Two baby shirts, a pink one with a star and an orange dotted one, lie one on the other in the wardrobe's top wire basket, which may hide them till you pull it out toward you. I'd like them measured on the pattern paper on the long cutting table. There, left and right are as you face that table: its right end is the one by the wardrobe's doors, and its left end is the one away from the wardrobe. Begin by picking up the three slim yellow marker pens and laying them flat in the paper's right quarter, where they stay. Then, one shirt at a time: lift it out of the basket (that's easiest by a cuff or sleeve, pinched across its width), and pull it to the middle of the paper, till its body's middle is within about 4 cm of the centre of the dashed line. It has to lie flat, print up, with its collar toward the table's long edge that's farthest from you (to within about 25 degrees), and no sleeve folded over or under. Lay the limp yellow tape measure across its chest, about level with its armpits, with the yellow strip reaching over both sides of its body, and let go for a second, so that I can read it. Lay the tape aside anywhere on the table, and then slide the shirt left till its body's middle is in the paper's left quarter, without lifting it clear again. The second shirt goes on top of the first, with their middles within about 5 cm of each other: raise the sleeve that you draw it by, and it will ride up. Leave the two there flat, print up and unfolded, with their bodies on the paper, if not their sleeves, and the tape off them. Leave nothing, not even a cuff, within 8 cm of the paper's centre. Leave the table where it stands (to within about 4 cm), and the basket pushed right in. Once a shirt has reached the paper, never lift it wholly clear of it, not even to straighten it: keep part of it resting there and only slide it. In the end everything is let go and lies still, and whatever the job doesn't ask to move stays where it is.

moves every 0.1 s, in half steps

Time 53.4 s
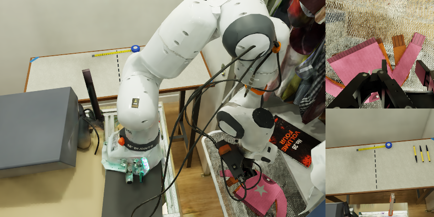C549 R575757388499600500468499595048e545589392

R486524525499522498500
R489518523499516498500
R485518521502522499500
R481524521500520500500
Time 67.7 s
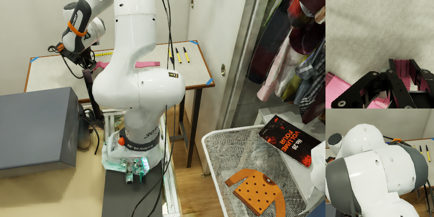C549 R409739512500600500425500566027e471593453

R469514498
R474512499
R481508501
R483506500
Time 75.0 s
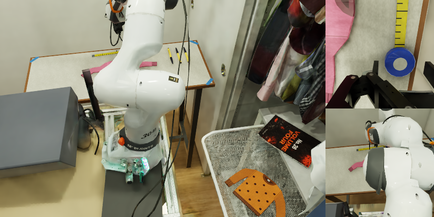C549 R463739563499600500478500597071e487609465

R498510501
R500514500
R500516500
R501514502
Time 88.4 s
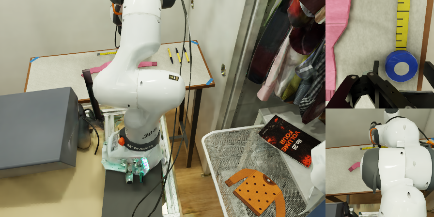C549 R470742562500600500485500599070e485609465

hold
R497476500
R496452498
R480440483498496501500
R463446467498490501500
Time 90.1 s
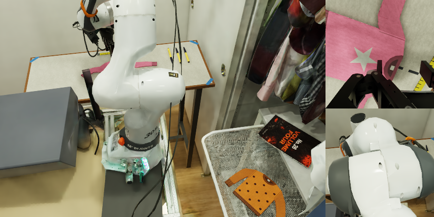C549 R433729534500600499449501586058e474590451

R448498459501484502493
R448496459503484500500e475488483
R449496458500484500500e474488482
R448496459500484500500
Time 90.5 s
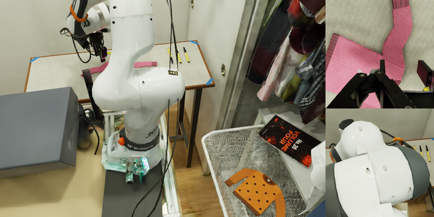C549 R422729525500600500439500579053e470587448

R449496461500486500500
R452498461500486500500
R471498477500492500500
R475498483500492500494
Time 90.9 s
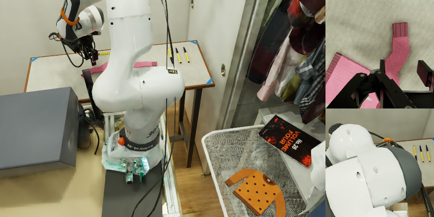C549 R413728518499600499432500574053e467586446

R477498482502490499494
R469498475500492500495
R477496482500496500500
R487498489500496500500
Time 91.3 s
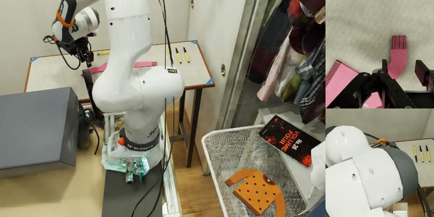C549 R408728514500600499429500570047e465586445

R486500491500494500500
R484498489
R487498492500496500500
R490498493
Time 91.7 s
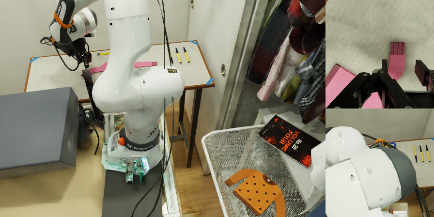C549 R406728512499600499426500568047e465585444

R488500491502496499500
R490498493
R495498496
hold
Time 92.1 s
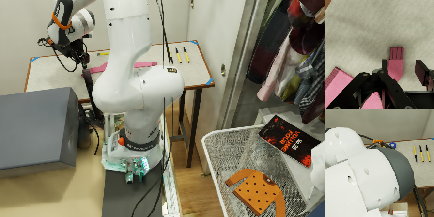C549 R404728510500600500425500567047e464585444

hold
hold
hold
R497520502
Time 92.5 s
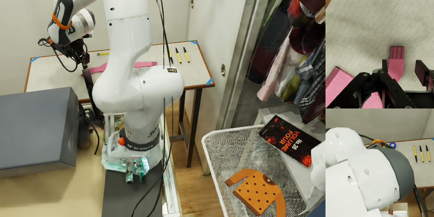C549 R404728511500600500425500567047e464586444

R496538505
R496550505
R498542507
R498530504
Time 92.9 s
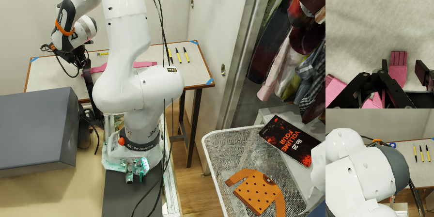C549 R404736511500600500425500567047e462590448

R498522504
R498522504
R498518504
R498516501
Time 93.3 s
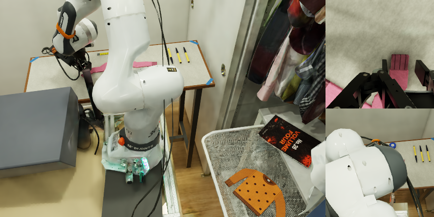C549 R404740511500600500425500567047e461593450

R498516501
R500516503
R498516504
R500510503500500500460
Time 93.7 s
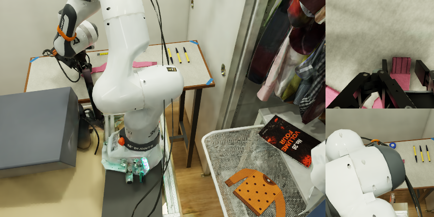C549 R404743511500600500425500567046e460594451

R500504503500500500460
R500500503500500500460
R498500501500500500466
R500502500500500500473
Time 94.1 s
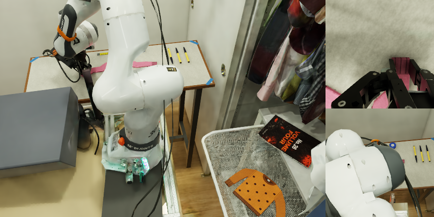C549 R404743511500600500426500567027e460595451

R500502500499500498473
R479496498498500501473
R458488494
R438488493500500503490
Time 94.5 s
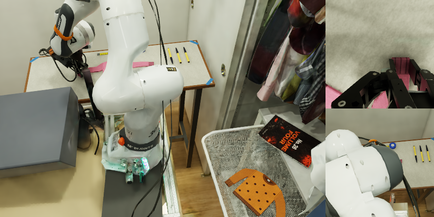C549 R398741511499600500425499567027e458595451

R435494496500500503490
R434500501
R437504502498500504490
R434500501
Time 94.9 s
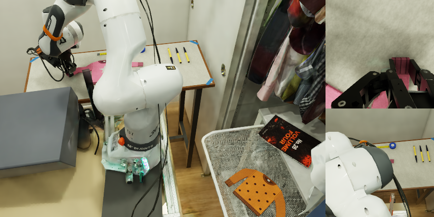C549 R384741510496600500425498566027e453599451

R434500501498500504490
R432500503
R432502503498502504490
R432502503
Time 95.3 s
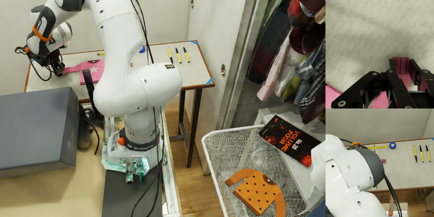C549 R370741511494600499426496567027e448604452

R435502503498500504490
R434500501
R434500501498500504490e466532495
R432502503
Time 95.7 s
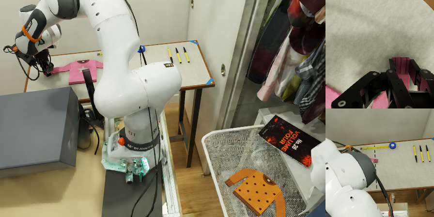C549 R356741511491600498426495567027e442611452

R432502503500500503490
R434502504500500503490
R436500505498500504490
R434500504498500504490
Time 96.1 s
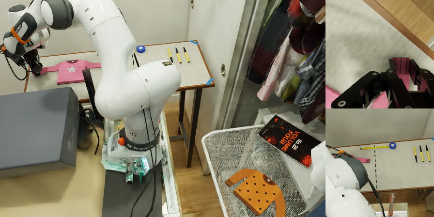C549 R343741511489599498426493566027e435619451

R435500503
R458502501
R466502500498500501490
R468500501
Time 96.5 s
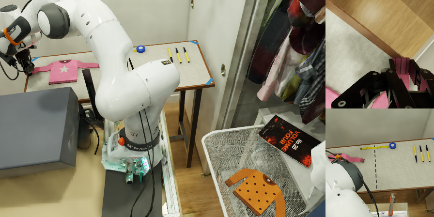C549 R334741511488599498426492567027e431626450

R462502498500500503490
R470502497
R480500500
R484500502
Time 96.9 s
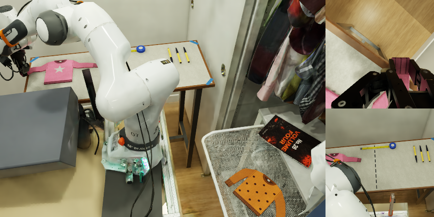C549 R328742511487599498426492567027e428631449

R480500497
R482502496
R486502498
R487502499
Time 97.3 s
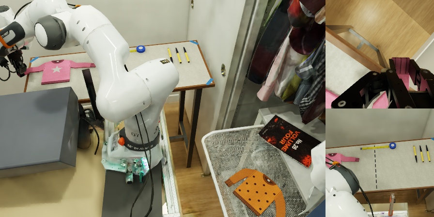C549 R325742510487599498426492566027e427634448

R486502498
R492500499498500501523
R497498500498500501523
R501498502500500500523
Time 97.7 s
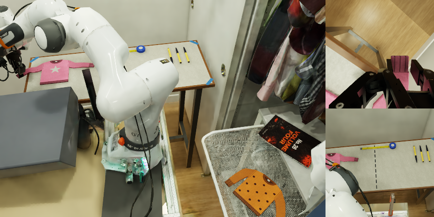C549 R324742510486599497426492567039e426636447

R500498500500500500516
R499498498500500500506
hold
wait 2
R508480494
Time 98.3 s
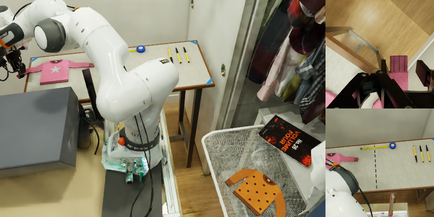C549 R324742510486599497426492567050e426634447

R514462489
R519442486
R521440485
R512468489
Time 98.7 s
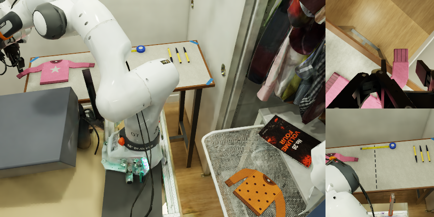C549 R327730508487599497426492567050e429623447

R504494495
R497510500
R496506501
hold
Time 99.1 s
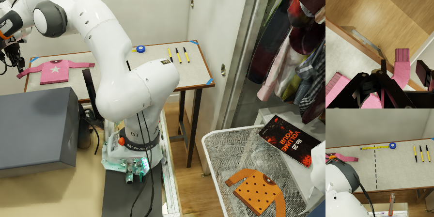C549 R327731507486599497426492567050e430621447

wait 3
R506498505e502500503
R524494519e512490506
R554484542502498499500e525474514
R584476560503498498500e540456518
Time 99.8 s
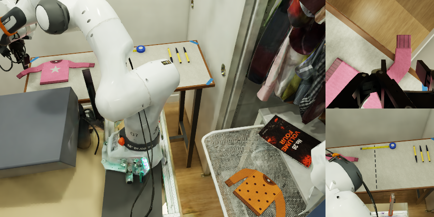C549 R335729514487599498425492566050e434618449

R609470571503498498500e553444518
R636468576504498495500e563434515
R664464581504498495500e576426511
R690460576504500495500e585418504
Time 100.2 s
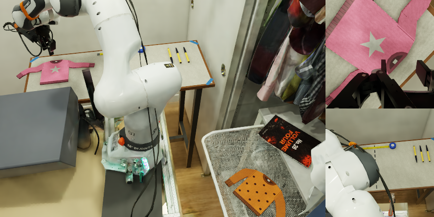C549 R366722532491600501424493565050e447606452

R716460567504500495500e594412493
R737460552504502495500e597412480
R750460529502504493500e598414465
R763462503501504494500e598414450
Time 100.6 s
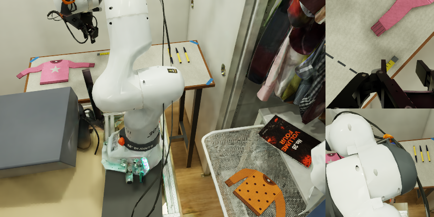C549 R417713543497600503426496567050e468589448

R764466474501506494500e591420435
R761472447499506496500e584426421
R749476416499508496500e571432411
R732478394499510498500e559440402
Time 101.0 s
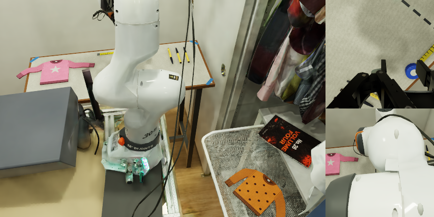C549 R473707531501600502430500571050e484574432

R711484372499510498500e545448395
R680492357499510498500e529456394
R653498350500510500500e515466395
R623502347501510502500e501472400
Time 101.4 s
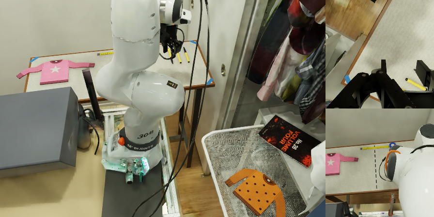C549 R511706501502600500436502576050e490566411

R597504352500508503500e491480407
R570508362500508503500e484486417
R550510379501508502500e479492428
R534512398501506502500e476496441
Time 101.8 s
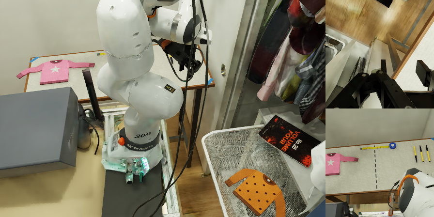C549 R525707473501600499440501580050e488563396

R520510419501506502500e478498454
R510506443e482500466
R503504468e489500478
R501502487e494500489
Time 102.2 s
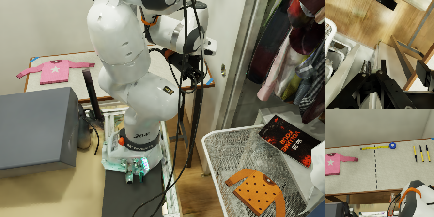C549 R528709463500600499442501581050e485563390

hold
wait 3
R503502498e500500500
R514506495501502502500e505500506
R527512490502500503500e512500516
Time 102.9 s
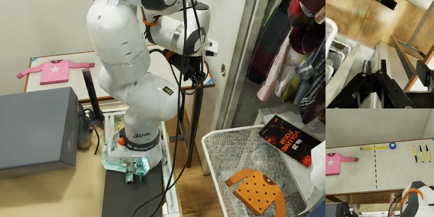C549 R529709462499600500442500582050e486563390

R542518486e520500527
R554524482502500503500e528502534
R564528475504500505500e534504540
R573534464505500504500e542506541
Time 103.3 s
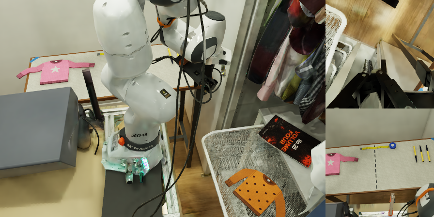C549 R541714457497600502442496582050e492563397

R578538455504502502500e550508538
R578542445503502500500e558512535
R582544432504500499500e564516530
R583548417e568518522
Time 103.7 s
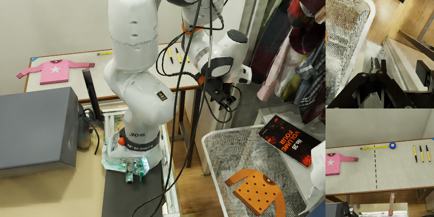C549 R558723443497600505443494582050e504566403

R574550408502502499500e572522514
R566552401e577526503
R557550396500502497500e574528495
R546550394498502497500e570530491
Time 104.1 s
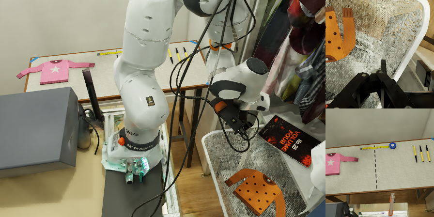C549 R572734421498600505445495583050e519571403

R533548393496502498500e565530484
R523546399496502498500e559530479
R516540407496500498500e551528475
R506534421e542526476
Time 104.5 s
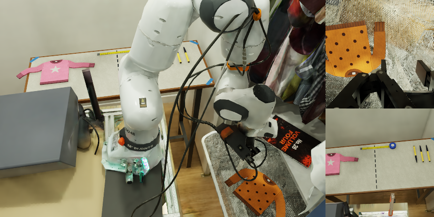C549 R575743399500600502445499584050e530577399

R501528437497500500500e533520478
R502520456e523516483
R501512477e514510492
R501504494e504504499
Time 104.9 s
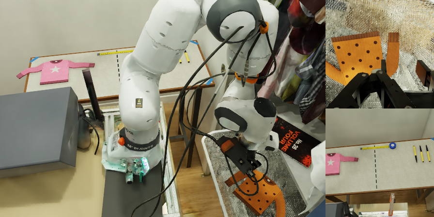C549 R575746390500600500445500584050e535580395

R502500506
R499500506
hold
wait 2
R496520501
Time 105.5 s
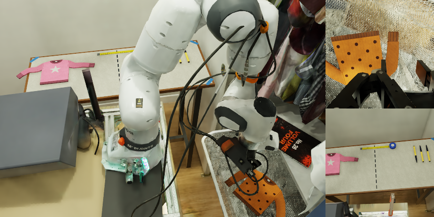C549 R575747390500600501445499584050e536581395

R493540500
R491562494
R492566496
R494564499
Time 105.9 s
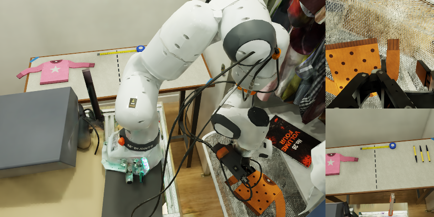C549 R573758390499600501446499584050e546590389

R496562501
R497564500
R499562498
R502538499
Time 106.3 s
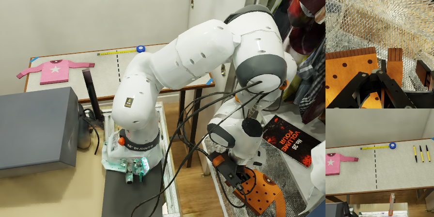C549 R571771389499600500446499584050e555603383

R504532502
R504530502
R503538500
R502530499
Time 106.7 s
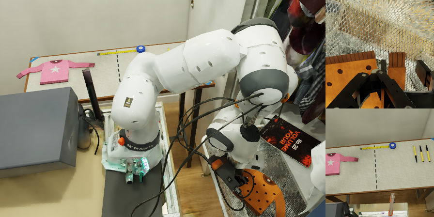C549 R571777390500600501446499584050e558610381

R503520500
R503516500
R502518499
R502518499
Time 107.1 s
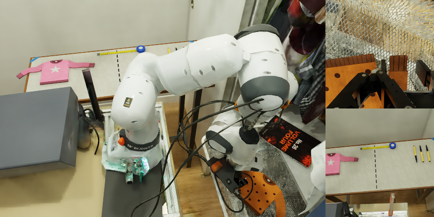C549 R571780390500600501446499584050e560613381

R503516500e506516505
R503516500e508516507
R500512500
R500506500498502501460
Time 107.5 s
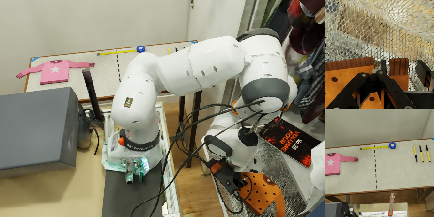C549 R571783390500600501446499584048e561616381

R504502499498502501460
R500500500498500501460
R500500500500498500464
R500500497499500498473e500504490
